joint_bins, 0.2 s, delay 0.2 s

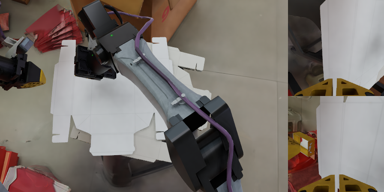R joints 40 143 126 -48 -27 37, 394 198 71, 0 59 -81, 15 -80 -58, 0. L joints 28 132 98 -73 38 24, 374 316 42, 8 -66 -75, 14 -74 66, 0. Camera 118 7 700, 34 4 -94, 10 -99 0

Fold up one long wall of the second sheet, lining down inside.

129 128 123 133 128 128 0 135 150 143 116 135 147 0
